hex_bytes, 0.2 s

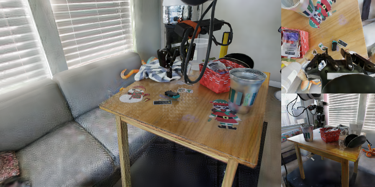R 113 237 578, 3 100 0, -88 3 -47, 58. Camera 334, -3 47 88, 100 6 0

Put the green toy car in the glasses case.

8018047FF800800800579
